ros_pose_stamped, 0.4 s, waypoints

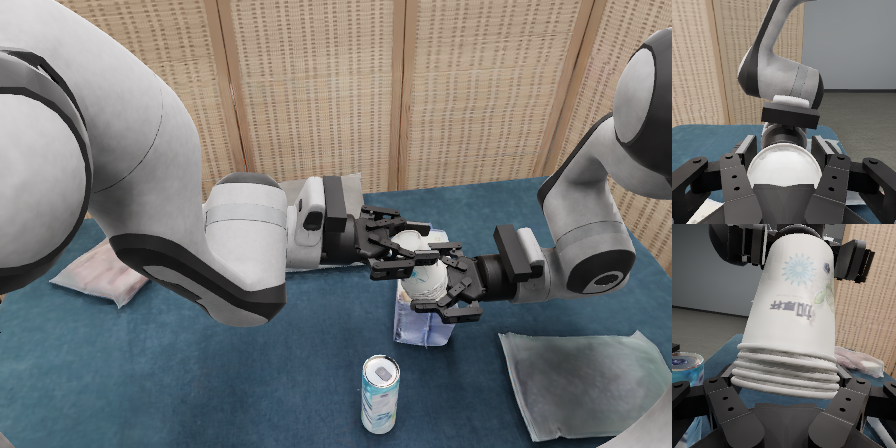R 420 -111 181, -1 100 0, 99 1 15, 69. L 419 -120 272, 1 -99 -16, -100 -1 1, 50. Camera -90 30 771, 75 -3 -66, -7 -100 -3
right_pose: {position: {x: 0.4199, y: -0.1111, z: 0.1809}, orientation: {x: -0.460, y: -0.538, z: -0.534, w: 0.463}}
right_gripper: {position: 0.0689}
left_pose: {position: {x: 0.4189, y: -0.1204, z: 0.2721}, orientation: {x: 0.544, y: -0.534, z: 0.458, w: 0.457}}
left_gripper: {position: 0.0505}

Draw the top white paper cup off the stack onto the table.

right_pose: {position: {x: 0.4203, y: -0.1112, z: 0.1819}, orientation: {x: -0.460, y: -0.538, z: -0.534, w: 0.462}}
right_gripper: {position: 0.0686}
left_pose: {position: {x: 0.4180, y: -0.1150, z: 0.2840}, orientation: {x: 0.545, y: -0.536, z: 0.457, w: 0.455}}
left_gripper: {position: 0.0508}
